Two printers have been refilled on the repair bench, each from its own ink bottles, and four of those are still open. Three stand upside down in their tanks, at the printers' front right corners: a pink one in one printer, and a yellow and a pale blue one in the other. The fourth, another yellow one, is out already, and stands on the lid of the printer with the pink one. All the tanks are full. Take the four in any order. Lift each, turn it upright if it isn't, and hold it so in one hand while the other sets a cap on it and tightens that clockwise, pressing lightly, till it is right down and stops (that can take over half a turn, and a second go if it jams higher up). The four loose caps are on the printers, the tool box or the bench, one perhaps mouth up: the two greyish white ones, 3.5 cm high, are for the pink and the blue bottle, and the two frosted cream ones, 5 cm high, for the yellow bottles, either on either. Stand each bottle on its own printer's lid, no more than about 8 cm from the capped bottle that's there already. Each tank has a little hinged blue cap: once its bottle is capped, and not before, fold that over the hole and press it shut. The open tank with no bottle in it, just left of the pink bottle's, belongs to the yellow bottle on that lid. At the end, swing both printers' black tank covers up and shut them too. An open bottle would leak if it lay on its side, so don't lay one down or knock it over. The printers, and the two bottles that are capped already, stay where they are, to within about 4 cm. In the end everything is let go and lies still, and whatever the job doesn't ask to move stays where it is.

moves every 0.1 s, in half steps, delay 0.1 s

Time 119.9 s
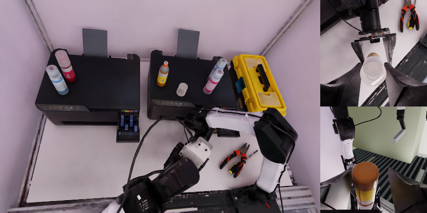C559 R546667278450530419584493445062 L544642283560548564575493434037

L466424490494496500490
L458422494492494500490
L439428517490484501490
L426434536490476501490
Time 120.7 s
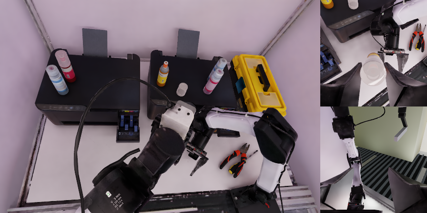C559 R545666278449529419583492445062 L526616296545544578589489455037

R507492488539478518500 L386514608481448523490
R506486490553472527500 L380512608481450521490
R504478502570468536500 L373512602481452519490
R501474516584464544500 L367512597481452517490
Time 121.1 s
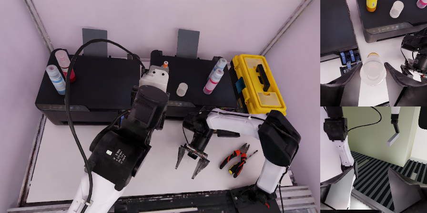C559 R546665275454535419587502451062 L509615315519552583598492483037

R498472546598466549500 L363508593483454515490
R494470570605466553500 L361506589485456513490
R493468598616470552500 L359502587492460510490
R494466622620474550500 L356498583496460508490
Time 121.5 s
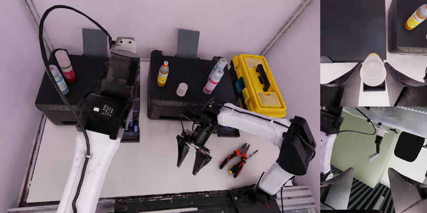C559 R545658278455555430589537472062 L487614332495556583599495509037

R499466646626478540500 L360500577496464506490
R502466666630480535500 L368500573498468506490
R507470683633480523500 L385512564494476504490
R508474695635482515500 L397524553490480501490
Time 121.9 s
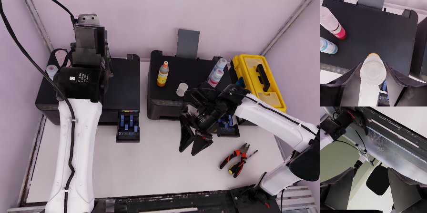C559 R545652294448575459580559506062 L464613346477555581595496530037

R514470709632484505500 L422534542486488499490
R517462717630488499500 L442540535484494497490
R517444719627492492500 L465546524482498497490
R517438717623494488500 L481546521484500497490
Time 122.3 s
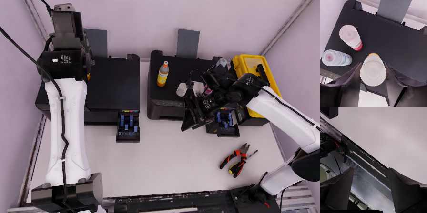C559 R547649316447584497576550541062 L450615354469556577592496540037

R512442701611494484500 L494538510486502499490
R506452691601494479500 L500526502488504499490
R498470666583496478500 L502516496490504499490
R493488648567498477500 L502512494492504500490
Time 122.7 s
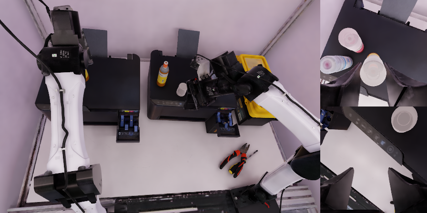C559 R548642336450581530575523562062 L448619356469559575591496540037

R492502616549500482500 L502514494492504500490
R491506590537500486500 L500518494492502500490
R494496570528502491500 L500516496492502500490
R495488562526502497500 L500514498494502500490
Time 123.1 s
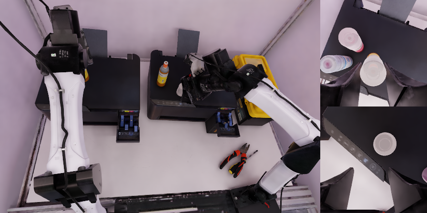C559 R548646346456581539574508566062 L448619356470559575592496540037

R495482558524504499500 L500512498
R493480556524504501500 L500504500
R493482554522504501500
R493482554522504501500
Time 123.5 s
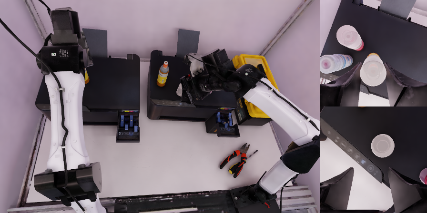C559 R548646347457581541574506567062 L448621356471562573592497539037

R492482548520504501500
R492484538516502503500
R497486524510502502500
R499492512
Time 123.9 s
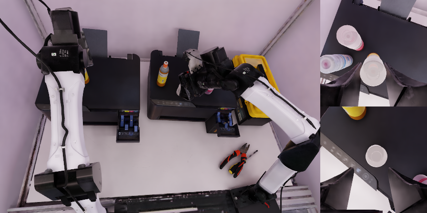C559 R547645352457577547574501567062 L448621356471562573592497539037

R502496504
hold
R502502496
R500504496
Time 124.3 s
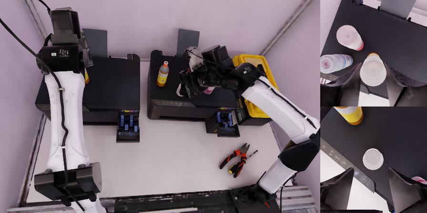C559 R547644353457576549575500566062 L448621356471562573592497539037

R500504496
R500504496
R500504496
R500502496
R500502496
R500502496
R502502496
R502502496
R502502496
R502502496
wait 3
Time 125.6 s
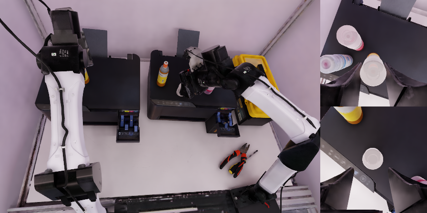C559 R547644353457576549575500566062 L448621356471562573592497539037

L500504502498500500490
L502510504
L502514504496500500490
L502520506
L502524508494500500490
L501528510492500500490
L501534510492500500490
L501540512490500499490
L501540510490500499490
L501542512490500499490
L501546512488500499490
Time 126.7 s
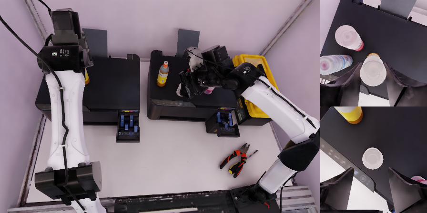C559 R547644353457576549575500566062 L448622356471562573592498539037

L501548512488500499490
L502550508486500497490
L502550504486500497490
L504550502484500497490
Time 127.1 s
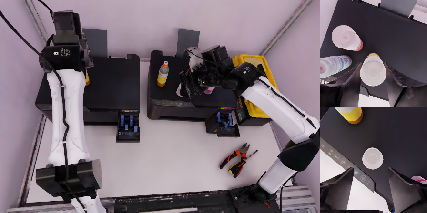C559 R547644353457576549575500566062 L448624357471564571592498539037

L504546500486502497490
L504550498484502497490
L504552494482502497490
L504556492480500497490
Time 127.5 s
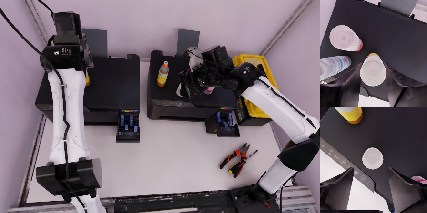C559 R547644353457576549575500566062 L448626358471565571592498539037

L504556492480500497490
L504562492480500497490
L506562490478502497490
L506562490478502497490
L507560488478502495490
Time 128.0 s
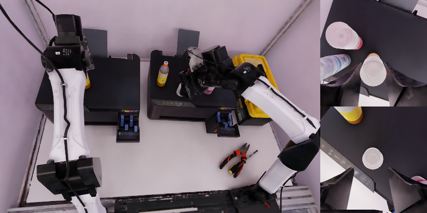C559 R547644353457576549575500566062 L448628357472567569592499539037

L507564488476502495490
L507570486474502495490
L507576484472500495490
L507580482470500494490
L509586480468500494490
L509592478466502494490
L500500500500500500490
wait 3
L500504500498500500522
L500504500498500500522
L500504500498500500521
L500506496
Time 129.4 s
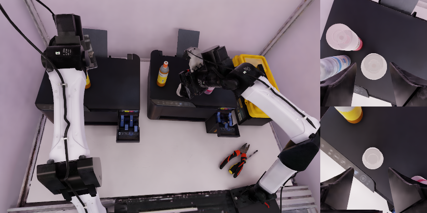C559 R547645353458577548575500566062 L448627358471566570592499539056

L502510494
L502512494
L502514492494500500500
L505510486
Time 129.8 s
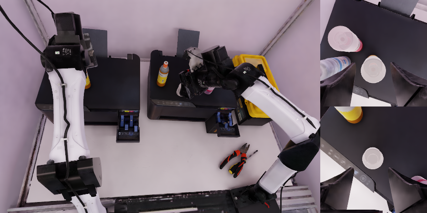C559 R547645353458577548575500566062 L448626358471565570592498539058

L509506482496502500500
L515486477502504500500
L524466469508508500500
L541436472522516499500
